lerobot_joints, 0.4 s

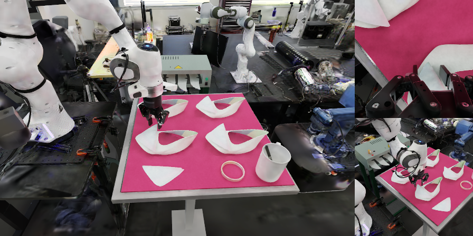R joints 13 13 -16 -146 8 158 110, 453 -28 70, 0 1 -100, 86 -51 -1, 46. Camera 531 -680 632, 2 78 -63, 100 -4 0
{"j1.pos": 13.0, "j2.pos": 13.0, "j3.pos": -15.5, "j4.pos": -146.0, "j5.pos": 8.0, "j6.pos": 157.7, "j7.pos": 109.8, "grip.pos": 52}

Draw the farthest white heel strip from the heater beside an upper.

{"j1.pos": 15.0, "j2.pos": 6.3, "j3.pos": -17.9, "j4.pos": -145.8, "j5.pos": 2.1, "j6.pos": 151.1, "j7.pos": 112.0, "grip.pos": 52}
